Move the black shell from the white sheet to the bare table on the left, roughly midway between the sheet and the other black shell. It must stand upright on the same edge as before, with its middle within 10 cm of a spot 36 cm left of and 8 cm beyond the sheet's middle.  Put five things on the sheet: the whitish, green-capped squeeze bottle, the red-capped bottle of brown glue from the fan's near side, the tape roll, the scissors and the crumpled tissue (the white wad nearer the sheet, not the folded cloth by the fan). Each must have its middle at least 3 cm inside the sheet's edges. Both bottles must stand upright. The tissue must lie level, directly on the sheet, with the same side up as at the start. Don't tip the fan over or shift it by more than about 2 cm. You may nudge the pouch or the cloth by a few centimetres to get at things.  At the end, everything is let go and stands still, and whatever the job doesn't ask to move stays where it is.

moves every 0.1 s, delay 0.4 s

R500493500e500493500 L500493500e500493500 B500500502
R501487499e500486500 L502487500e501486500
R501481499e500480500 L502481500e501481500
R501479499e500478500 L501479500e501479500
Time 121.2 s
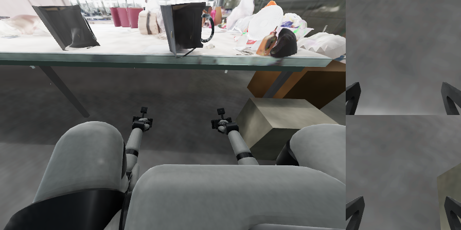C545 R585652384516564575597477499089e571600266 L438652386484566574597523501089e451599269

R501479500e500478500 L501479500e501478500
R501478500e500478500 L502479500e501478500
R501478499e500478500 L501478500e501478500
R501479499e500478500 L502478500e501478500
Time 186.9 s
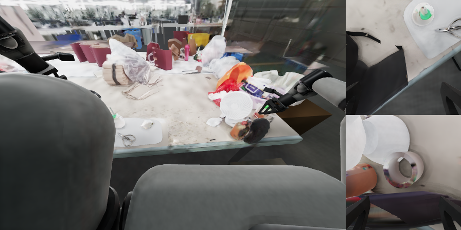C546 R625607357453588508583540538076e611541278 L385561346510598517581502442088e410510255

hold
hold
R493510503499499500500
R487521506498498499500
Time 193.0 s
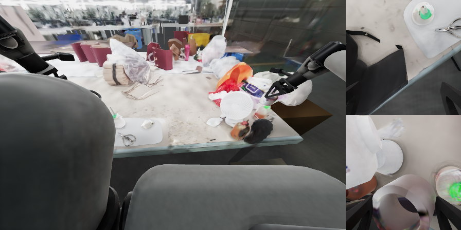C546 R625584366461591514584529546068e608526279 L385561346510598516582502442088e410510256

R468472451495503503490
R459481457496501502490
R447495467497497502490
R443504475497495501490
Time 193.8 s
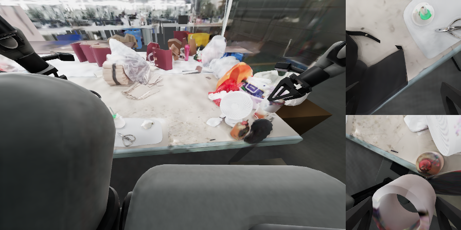C546 R592568334450587505580544541068e613509254 L385561346510598516582502442088e410510256

R445519496499492499490
R445519497499492499490
R445520499500491499490
R444520501501490500490
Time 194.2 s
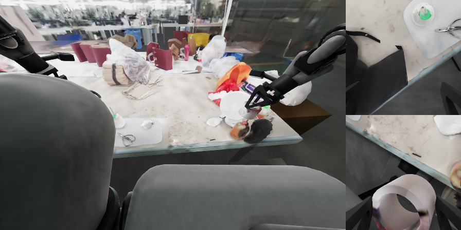C546 R573573331450586500577545546068e612510256 L385561346510598516582502442088e410510256

R444521501500491500490
R445522502500491499490
R446522504501491499490
R445522503501491499490
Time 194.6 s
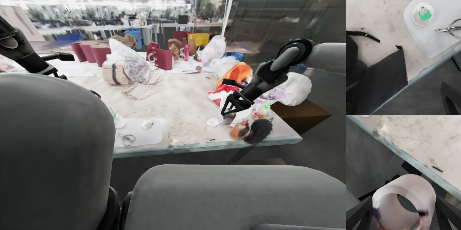C546 R548583330451587493570544555068e609517270 L385561346510598516582502442088e410510256

R446523502500491499490
R445524502500491499490
R445524502500492499490
R445525500500491499490
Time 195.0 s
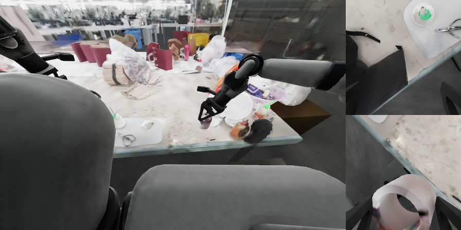C546 R526592332453587488564543564068e600525285 L385561346510598516582502442088e410510256

R445525502501491499490
R446525501501491499490e450515523
R446525500500491499490e447514519
R445523500500490499490
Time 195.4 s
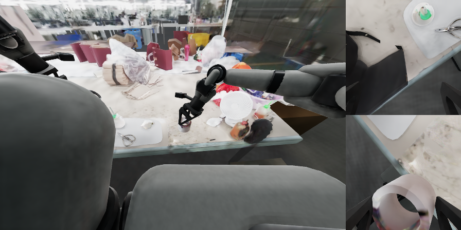C546 R504601333455588482556543571068e585533299 L385561346510598516582502442088e410510256

R448518500500491500490
R454519495499492500490
R467517497500494500490
R476514497500496499490
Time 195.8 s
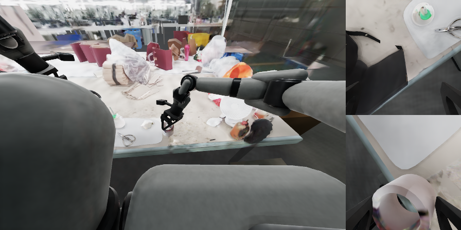C546 R483612336459589479549540578068e566540307 L385561346510598516582502442088e410510256

R484516498499497499490
R488519498
R494521497
R498520497
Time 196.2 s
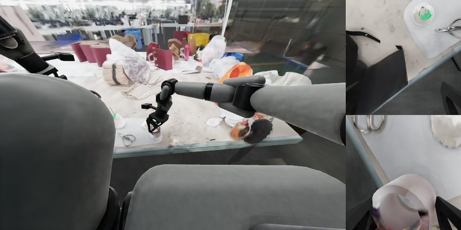C546 R469618336461589476542540581068e550544309 L385561346510598516582502442088e410510256

R501512498
R501505499
R501503499
R501503499
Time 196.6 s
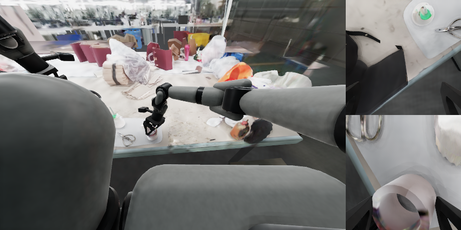C546 R466625336461589475541541582068e545546309 L385561346510598516582502442088e410510256

R502503499
R502503499
R501503499
R502503499
R502503499
R502503499
R502503499
R502503499
R502503499
R502503499500500500517
R502503499500500500517
R501503499500500499515
hold
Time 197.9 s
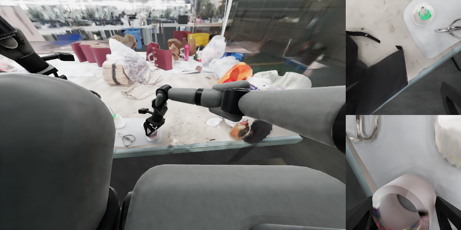C546 R465626336461589475541541582068e544547309 L385561346510598516582502442088e410510256

R502499501
hold
hold
R504486503
